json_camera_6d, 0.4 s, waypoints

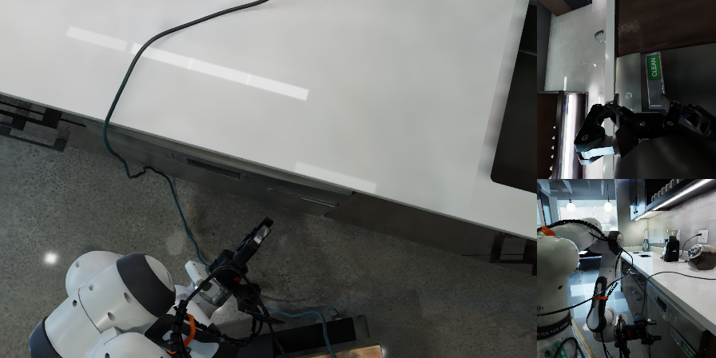R 2 98 1217, 65 -75 -13, 6 -12 99, 88. Camera 1074, 0 -15 -99
{"arm": {"position": [0.002, 0.098, 1.217], "rotation": [0.759, 0.650, 0.029, 0.063, -0.117, 0.991], "gripper": 0.088}}

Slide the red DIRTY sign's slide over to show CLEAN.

{"arm": {"position": [0.002, 0.099, 1.218], "rotation": [0.765, 0.644, 0.027, 0.069, -0.123, 0.990], "gripper": 0.088}}
